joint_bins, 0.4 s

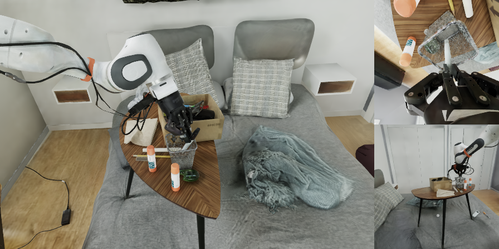R joints -4 34 -2 -83 -27 131 67, 774 -151 133, 26 -39 -88, 84 55 0, 15. Camera 462 -728 652, 38 72 -58, 88 -47 0

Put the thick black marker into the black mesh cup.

130 130 127 122 125 135 133 8
